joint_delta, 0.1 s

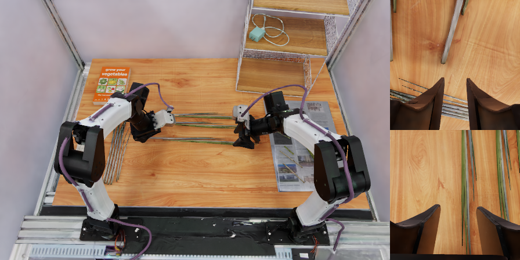R joints 13 95 57 -29 -52 -61, 312 -117 85, 8 83 -56, 100 -7 2, 46. L joints -13 103 71 -50 11 62, 332 228 48, 10 -22 -97, -97 -25 -4, 23. Camera -168 8 960, 50 2 -86, 2 -100 -2

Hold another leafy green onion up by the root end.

R526531530531473488501 L484538538488522570501
